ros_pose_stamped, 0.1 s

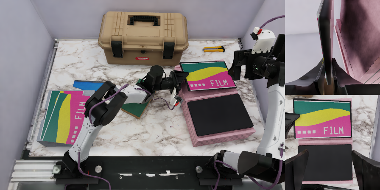R 303 -346 334, 75 12 -65, 15 -99 -1, 85. L 402 -183 143, 15 -98 -12, -3 12 -99, 11. Camera -156 25 960, 49 0 -87, 0 -100 0
right_pose: {position: {x: 0.3026, y: -0.3456, z: 0.3340}, orientation: {x: -0.905, y: -0.069, z: -0.418, w: 0.035}}
right_gripper: {position: 0.0850}
left_pose: {position: {x: 0.4020, y: -0.1833, z: 0.1434}, orientation: {x: -0.062, y: 0.747, z: -0.660, w: 0.044}}
left_gripper: {position: 0.0112}

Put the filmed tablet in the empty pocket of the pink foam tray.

right_pose: {position: {x: 0.3027, y: -0.3457, z: 0.3339}, orientation: {x: -0.905, y: -0.069, z: -0.418, w: 0.035}}
right_gripper: {position: 0.0852}
left_pose: {position: {x: 0.4028, y: -0.1823, z: 0.1382}, orientation: {x: -0.060, y: 0.745, z: -0.663, w: 0.047}}
left_gripper: {position: 0.0000}
